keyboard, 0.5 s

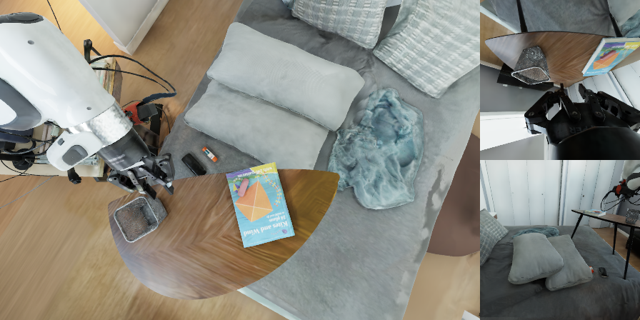R -185 464 -14, 26 75 -61, 96 -12 26, 42. Camera 622, 0 99 13, 100 0 0

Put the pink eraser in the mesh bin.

> d117 f39 w51 k7 e14 l2 z2
